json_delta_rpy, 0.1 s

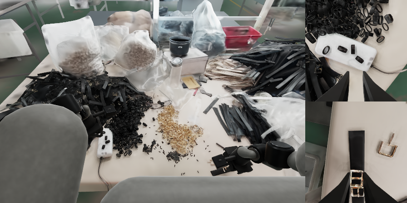R 310 -259 31, -4 17 -99, 97 23 0, 17. L 414 283 135, 10 -18 -98, -86 -51 1, 19. Base. Camera 63 61 690, 70 0 -72, 0 -100 1

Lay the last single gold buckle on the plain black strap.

{"right": {"position": {"x": 1.2, "y": 0.2, "z": -1.3}, "rotation": {"roll": 0.0, "pitch": -0.3, "yaw": 0.2}, "grip": 0.12}, "left": {"grip": 0.22}}
